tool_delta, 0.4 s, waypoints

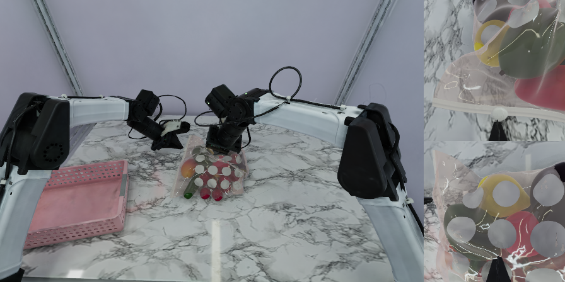R 20 466 494, -29 91 31, 94 32 -6, 0. L -109 508 563, 70 71 9, -5 17 -98, 0. Camera 574, 1 65 76, 100 -2 0

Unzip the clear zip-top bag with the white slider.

R481520512492492500500 L499498509500500500500
